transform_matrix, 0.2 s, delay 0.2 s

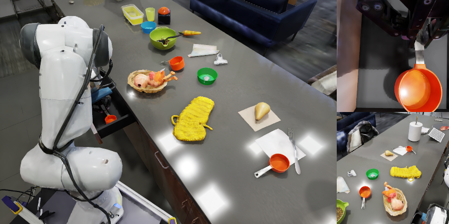R 385 338 -99, -3 -28 -96, 90 -43 10, 18. Camera -54 -322 781, 55 30 -78, 48 -87 0
matrix: 0.441 0.897 -0.026 0.385 0.859 -0.431 -0.276 0.338 -0.258 0.100 -0.961 -0.099; gripper: 0.018

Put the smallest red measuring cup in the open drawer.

matrix: 0.446 0.895 -0.006 0.398 0.860 -0.431 -0.274 0.350 -0.248 0.118 -0.962 -0.103; gripper: 0.000
